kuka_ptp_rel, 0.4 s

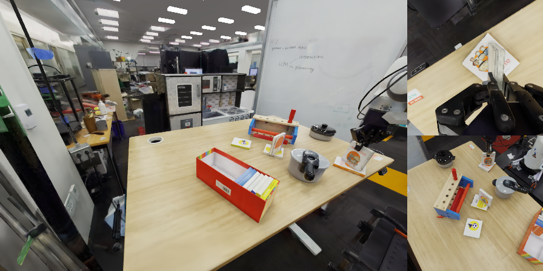R joints -20 -18 -10 -155 -4 138 9, 339 -194 102, 0 0 -100, 60 80 0, 13. Camera 241 647 406, 77 -46 -45, -50 -86 2

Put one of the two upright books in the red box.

PTP_REL {A1 -0.03, A2 -3.92, A3 0.22, A4 1.97, A5 -0.36, A6 -5.86, A7 0.32}
GRIP(0.0)
